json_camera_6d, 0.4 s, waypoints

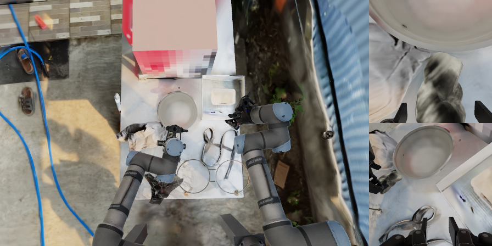R 217 -21 1279, -55 8 83, 52 -75 41, 32. L -74 114 1421, -11 4 99, 98 14 10, 88. Camera 1468, 0 -17 -99
{"right": {"position": [0.217, -0.021, 1.279], "rotation": [-0.655, -0.657, -0.373, 0.517, -0.750, 0.412], "gripper": 0.032}, "left": {"position": [-0.074, 0.114, 1.421], "rotation": [0.138, -0.989, 0.055, 0.985, 0.143, 0.101], "gripper": 0.088}}

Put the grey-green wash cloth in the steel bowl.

{"right": {"position": [0.217, -0.020, 1.278], "rotation": [-0.652, -0.661, -0.372, 0.523, -0.747, 0.410], "gripper": 0.032}, "left": {"position": [-0.078, 0.117, 1.454], "rotation": [0.139, -0.989, 0.059, 0.984, 0.144, 0.104], "gripper": 0.048}}
